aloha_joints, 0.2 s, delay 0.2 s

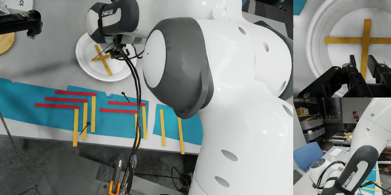R joints 21 48 2 -100 -3 147 70, 587 258 54, -3 -1 -100, 70 71 -3, 27. Camera 53 246 865, 45 -17 -88, 27 -91 31
[0.374, 0.845, 0.038, -1.749, -0.060, 2.561, 1.227, 0.31]

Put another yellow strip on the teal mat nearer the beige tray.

[0.388, 0.923, 0.027, -1.689, -0.059, 2.604, 1.251, 0.30]
